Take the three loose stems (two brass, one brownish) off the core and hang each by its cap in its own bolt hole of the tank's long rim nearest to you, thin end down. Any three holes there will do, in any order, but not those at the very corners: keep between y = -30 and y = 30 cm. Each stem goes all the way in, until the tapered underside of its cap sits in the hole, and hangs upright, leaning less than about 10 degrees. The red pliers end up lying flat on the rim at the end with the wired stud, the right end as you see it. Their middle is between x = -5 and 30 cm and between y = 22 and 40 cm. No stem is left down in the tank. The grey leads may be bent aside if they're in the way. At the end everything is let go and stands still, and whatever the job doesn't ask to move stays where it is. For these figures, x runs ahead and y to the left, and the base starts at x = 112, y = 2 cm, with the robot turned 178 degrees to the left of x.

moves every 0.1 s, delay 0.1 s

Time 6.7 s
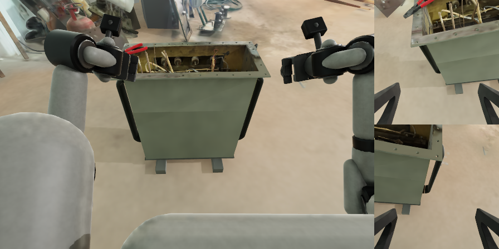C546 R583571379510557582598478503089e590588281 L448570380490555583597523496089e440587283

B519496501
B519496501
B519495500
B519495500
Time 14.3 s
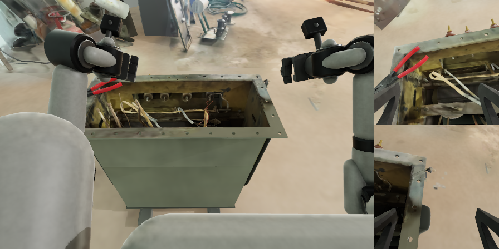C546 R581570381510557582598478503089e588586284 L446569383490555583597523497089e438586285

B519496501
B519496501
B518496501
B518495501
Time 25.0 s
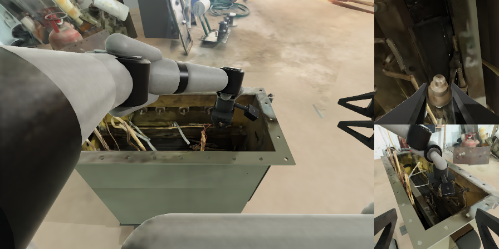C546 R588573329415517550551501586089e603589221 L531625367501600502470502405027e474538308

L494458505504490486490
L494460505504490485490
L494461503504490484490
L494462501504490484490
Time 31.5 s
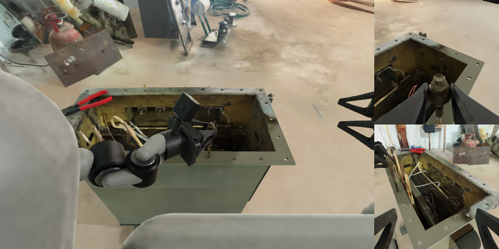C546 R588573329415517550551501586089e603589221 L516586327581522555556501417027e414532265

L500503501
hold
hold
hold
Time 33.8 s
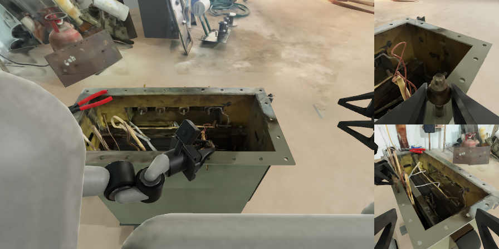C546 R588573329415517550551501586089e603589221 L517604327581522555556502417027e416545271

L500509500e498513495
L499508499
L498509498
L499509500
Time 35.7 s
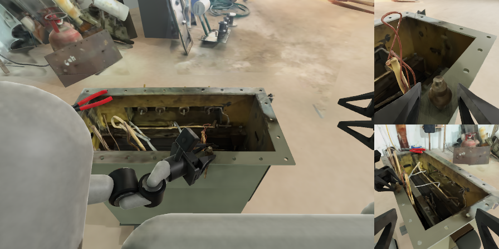C546 R588573329415517550551501586089e603589221 L517610327581521555556502417040e416552269

L500500500500500500460
L500499501500499500474
L499500501500499500475
L500500500500500500475
L500496499
L499492497
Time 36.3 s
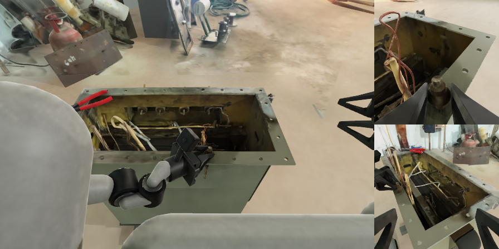C546 R588573329415517550551501586089e603589221 L517610327581521555556502417026e416552269

L498492497
L498495495
L500498496
L501500497
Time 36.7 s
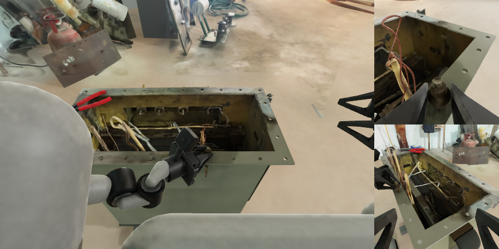C546 R588573329415517550551501586089e603589221 L516609327580522556557502418025e416551268

L501500497500500499517e498505495
L501499498501500499517e498504495
L501499497500501500515
hold
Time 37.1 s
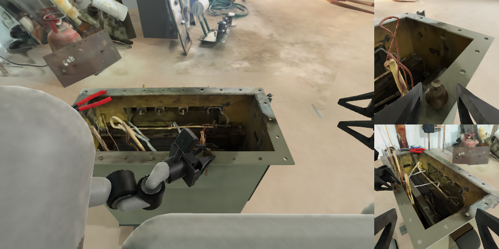C546 R588573329415517550551501586089e603589221 L516609326580521556557502418038e415552267

hold
hold
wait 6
L498489499500500500489
L496477497500500500489
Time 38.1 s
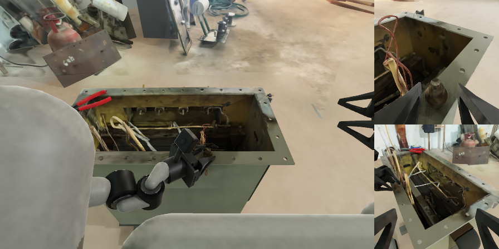C546 R588573329415517550551501586089e603589221 L516608325580522555556502417038e415551267

L496463497500500500494
L496458497
L500456503500500502500
L502460506500501504500
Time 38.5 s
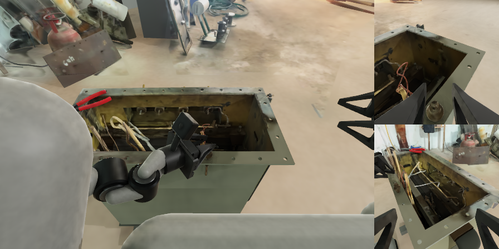C546 R588573329415517550551501586089e603589221 L516593324581522555556502417029e413540264

L503471513500504508500
L503480519500505512500
L503489523499506515500e509477514
L506494524498508515500e512480520
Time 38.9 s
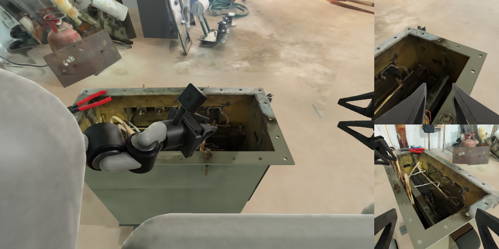C546 R588573329415517550551501586089e603589221 L517584329579534550551508414029e413530264

L505496528499509517500
L506496528499509517500
L506497527499509516500
L506497527499509516500
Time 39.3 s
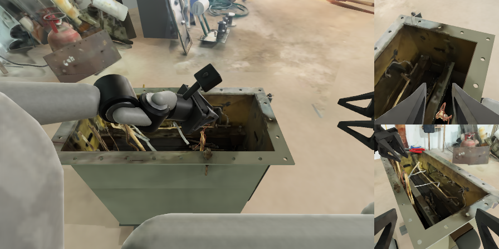C546 R588573329415517550551501586089e603589221 L518583339574555539536516408029e418525272

L506500524498508516500
L507501523499508516500
L507508519499509517500
L506512517498509517500
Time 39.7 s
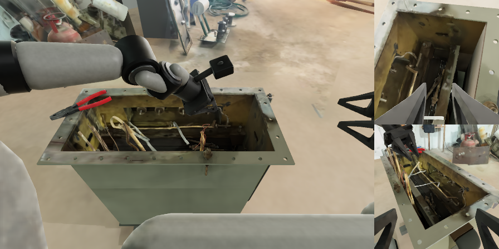C546 R588573329415517550551501586089e603589221 L519585348562573529521520404029e426522282

L508514514498509516500
L507516513499509516500
L507520510498509517500
L506520511498509517500
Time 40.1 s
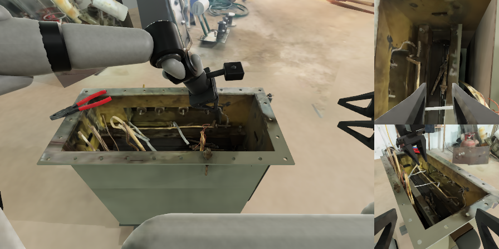C546 R588573329415517550551501586089e603589221 L521590353548585521506521402029e434521291

L507518512498509517500
L507518512498509517500
L507520510498509517500
L507523508498509517500
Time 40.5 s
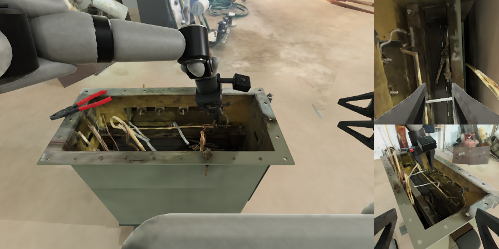C546 R588573329415517550551501586089e603589221 L522600358525596512487516402029e449521299

L507528506498509517500
L507531504498509517500
L507534502498508515500
L508536500498508513500
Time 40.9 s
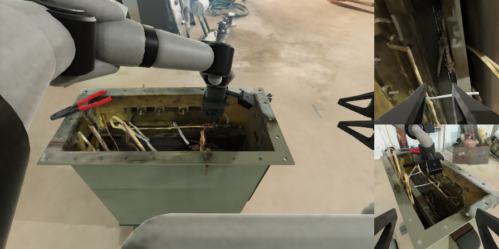C546 R588573329415517550551501586089e603589221 L522611361501600508473508404029e463523304

L507527498498505508500
L506526495498504505500
L503524499499503504500
L502525498499502503500
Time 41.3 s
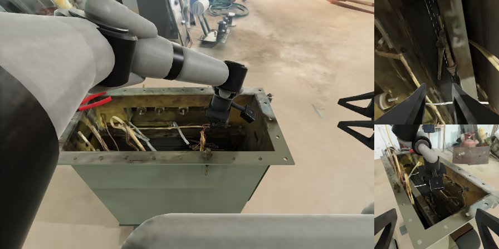C546 R588573329415517550551501586089e603589221 L523621362489599508467504406029e473528307

L503522496498502502500
L504512499
L502510499
L502511499
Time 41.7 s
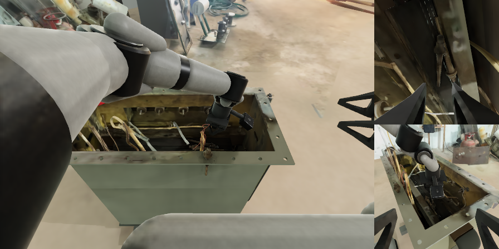C546 R588573329415517550551501586089e603589221 L524627361486599507465502406029e475531307

L502513498
L502511498
L502510499
L501511500e499510501
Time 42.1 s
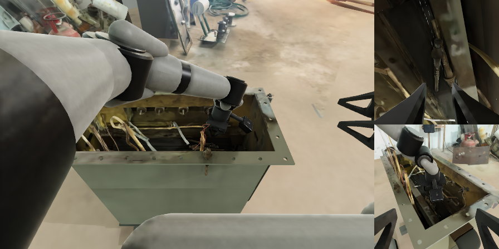C546 R588573329415517550551501586089e603589221 L524630361486599505466500406029e476534308

L501511500e499510501
L502508498
L502502500
L501501502
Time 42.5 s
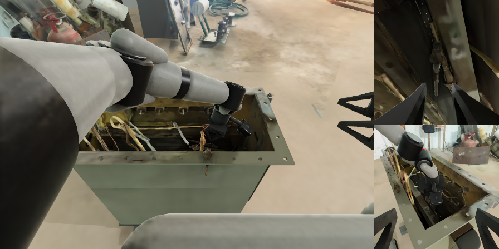C546 R588573329415517550551501586089e603589221 L523633360486599506464500407029e476536308

L502501502
hold
L502501499
L502500499
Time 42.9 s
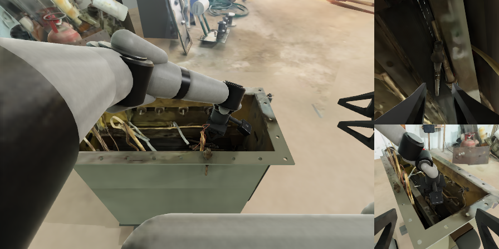C546 R588573329415517550551501586089e603589221 L523634361486599506465501406029e476537308

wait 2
L502511499
L504520499
L503517499
L503514499
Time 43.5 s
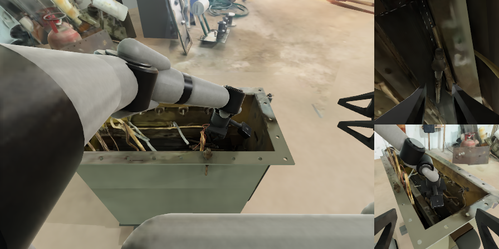C546 R588573329415517550551501586089e603589221 L524638360486599505465500406029e478540308

L501514501
L501515499
L501512499
L501509500
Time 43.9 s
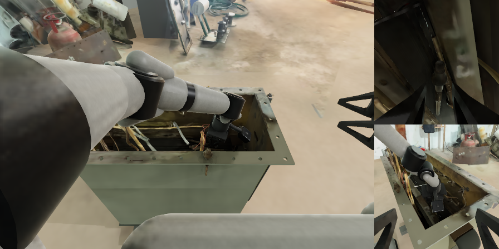C546 R588573329415517550551501586089e603589221 L525643360487599505465500406029e479544308

L499508501
L499508500
L498506500
L499505500
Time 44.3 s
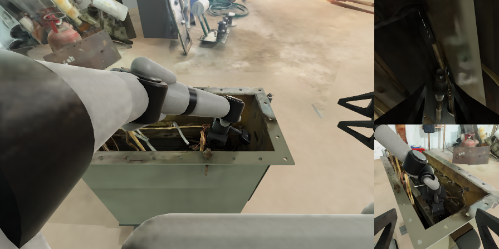C546 R588573329415517550551501586089e603589221 L526646360487599505465500406029e481546308

L498505501
L498505500
L498504500
L498503501500500500470
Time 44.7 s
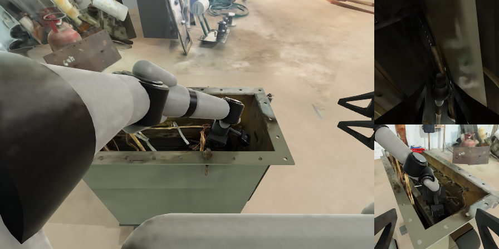C546 R588573329415517550551501586089e603589221 L526647360487599505465500406029e481547308

L498501501500500500470
L498501501501500500481
L498501501501501500481
L499501501501501500481
L500500501
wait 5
L499490502
L499480502
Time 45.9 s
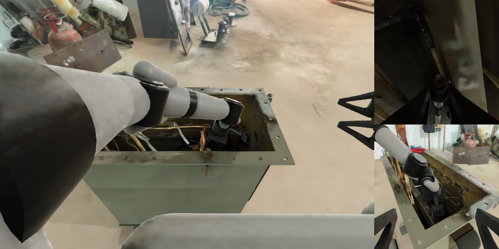C546 R588573329415517550551501586089e603589221 L526648360487599505465500406019e481547308

L499464502
L497452504
L494447505501497499490
L493446505501495496490
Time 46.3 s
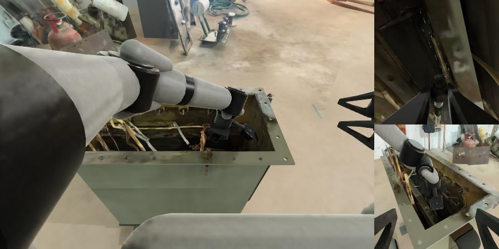C546 R588573329415517550551501586089e603589221 L527638360488599506462501407019e478540308

L489451505502493491490
L486455504502492488490
L484460504502491486490
L484461504502490485490
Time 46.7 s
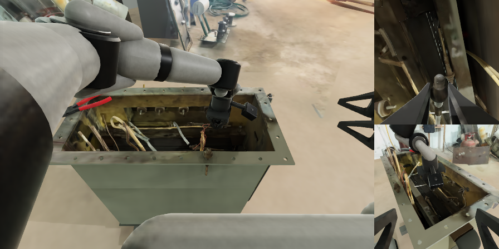C546 R588573329415517550551501586089e603589221 L525617360503600506471507405019e465528306

L485462503503490484490
L484463501503490484490
L483467499502490484490e457498481
L483471498502491483490e458502479
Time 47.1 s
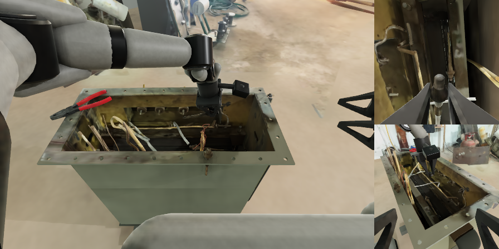C546 R588573329415517550551501586089e603589221 L521602361525596512486516402019e449524300

L480480493501491483490
L477486490500490484490
L478484491501490484490
L479482492502491483490
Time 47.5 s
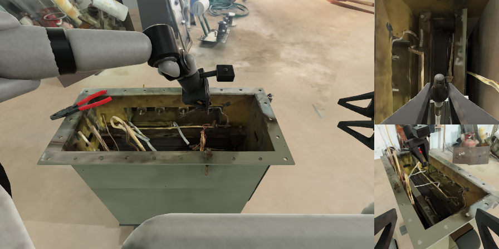C546 R588573329415517550551501586089e603589221 L515593359546587519503520402019e433524291

L478483490501491483490
L477485490501491483490
L479485490502491483490
L481485489502491483490
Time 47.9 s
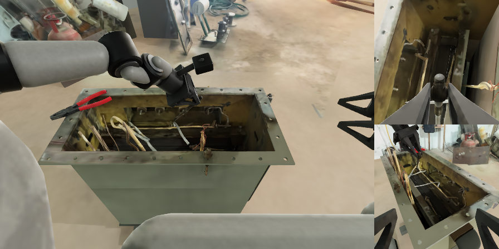C546 R588573329415517550551501586089e603589221 L507586355563572528520520404019e422524278

L483490484501491484490
L486493481501491484490
L490498476501491483490
L491501474501491483490
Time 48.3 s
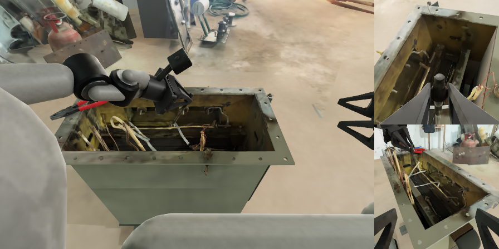C546 R588573329415517550551501586089e603589221 L502581349575554539536517408019e416522266

L492501472500491483490
L492500473501491483490
L494500471501492485490
L496501472500494488490
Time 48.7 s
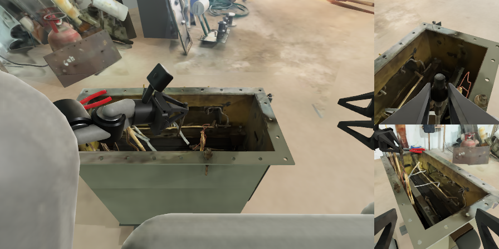C546 R588573329415517550551501586089e603589221 L499581339580533550550508414019e413521257

L498499480500497492490
L499498484501498495490
L500498484501498496490
L501499484500499497490
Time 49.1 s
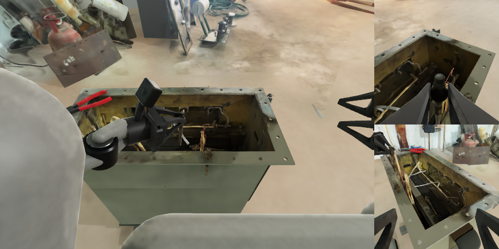C546 R588573329415517550551501586089e603589221 L498582331580524555556503417019e413521252

L500498489500499498490
L501500494
L501504497
L501506499
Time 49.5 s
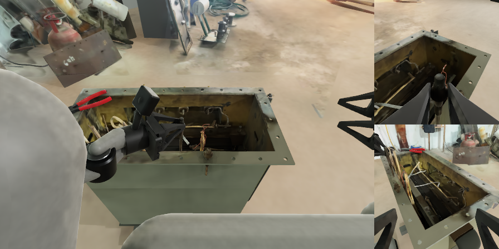C546 R588573329415517550551501586089e603589221 L497582328580522556557502418019e413520250

L501507499
L501508499e503500507
L501505499e504498506
L501496504
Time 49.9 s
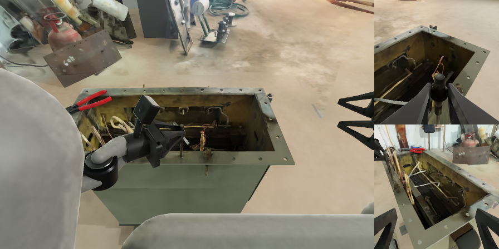C546 R588573329415517550551501586089e603589221 L497588326580524556557500418019e413522252

L503489506503501499490
L502496501
L502496501
L501497501
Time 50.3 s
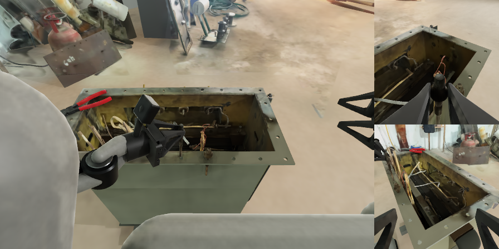C546 R588573329415517550551501586089e603589221 L497587327580523556557501418019e413521253

L501498501
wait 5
L500501499
L500503499
L500506499
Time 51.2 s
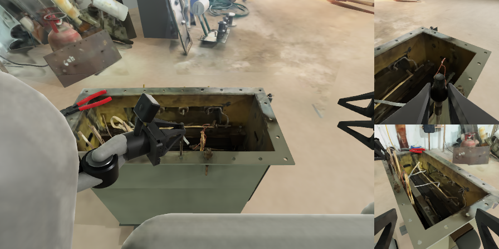C546 R588573329415517550551501586089e603589221 L498586327580522556557501418019e413521253

L500507499
L499506499
L499504499
L498504499
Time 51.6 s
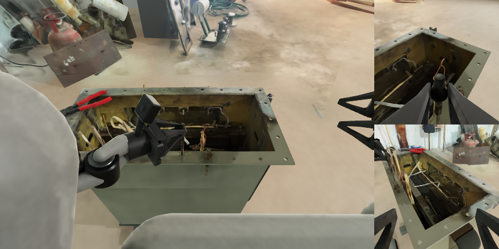C546 R588573329415517550551501586089e603589221 L498586327580522555556501417019e413522254

L498504499
L498504499
L499502499
hold
hold
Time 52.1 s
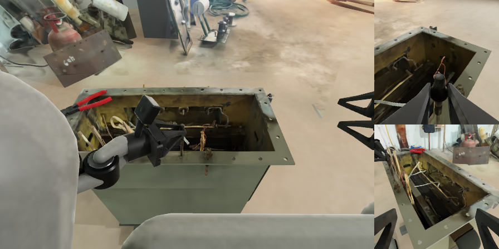C546 R588573329415517550551501586089e603589221 L498587327580522555557501418019e413522254

L500501499
L499502499
L499504499
L499507499
L501504500
hold
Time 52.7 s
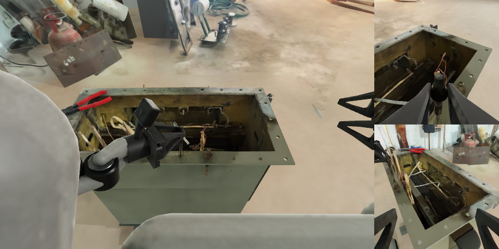C546 R588573329415517550551501586089e603589221 L497589327580522556557502418019e413523254

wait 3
L500501500
L500502500
L500504500
L500504499
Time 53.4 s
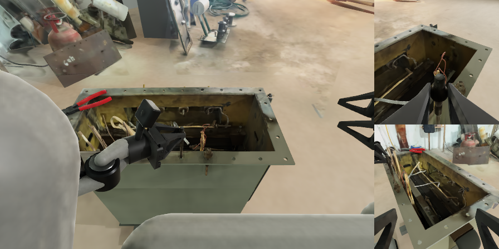C546 R588573329415517550551501586089e603589221 L498590327580522556557501418019e413524255

L500504499
L500503500
L500502500
hold
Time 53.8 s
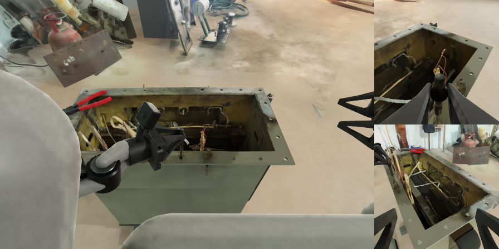C546 R588573329415517550551501586089e603589221 L497591327580522556557501418019e413525256

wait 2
L498504499500500499490
L497508499501500497490
L497516499
L498521498500500497490
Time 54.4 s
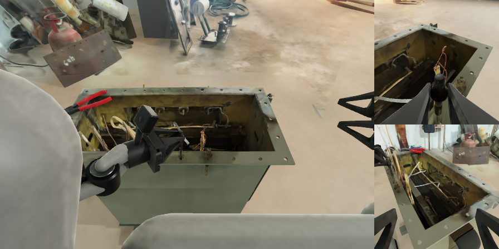C546 R588573329415517550551501586089e603589221 L497593326581520556557501418019e413527257

L499522499
L500523500
L502518501
L501514501
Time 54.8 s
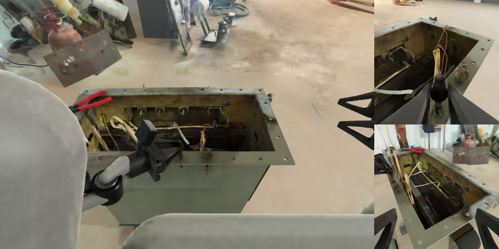C546 R588573329415517550551501586089e603589221 L496602326581518556557499418019e413534261

L500511501
L500509501
L500508501
L500505501
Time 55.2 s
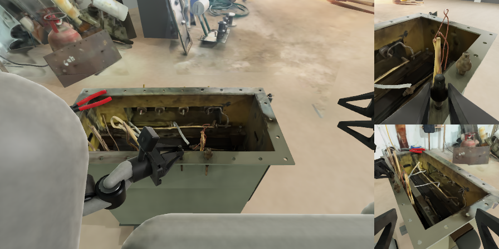C546 R588573329415517550551501586089e603589221 L496607326581518556557499418019e413538263

L500505501
L500506501
L500507501
L500504501
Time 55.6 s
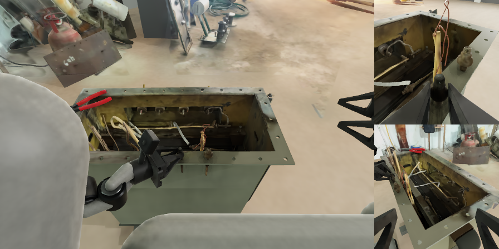C546 R588573329415517550551501586089e603589221 L496610326581518556557499418019e414540264

L500502501500500501523
L500501501500500501523
L499500501500500501519
hold
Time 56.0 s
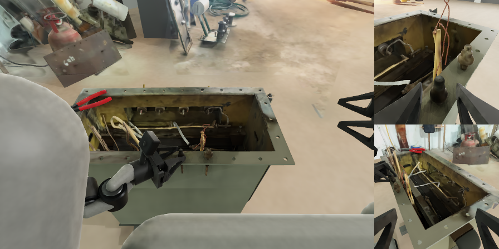C546 R588573329415517550551501586089e603589221 L496610326581518556557499418038e414541265

hold
hold
hold
hold
hold
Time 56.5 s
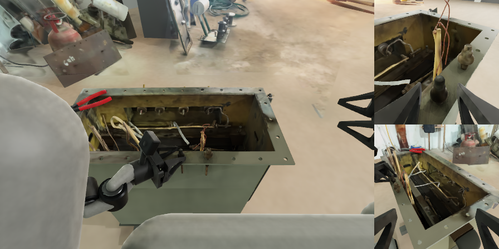C546 R588573329415517550551501586089e603589221 L496610326581518556557499418040e414541265

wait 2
L498489498
L496478497
L496467497
L497464497
L498469498
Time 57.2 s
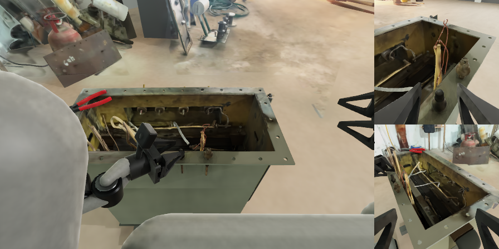C546 R588573329415517550551501586089e603589222 L496601326581518556557500418040e413533260

R497504509499500498460 L496469501
R493509518498501497460 L494468500
R493509519498501497460 L494467501
R492510523498501496476 L487473504
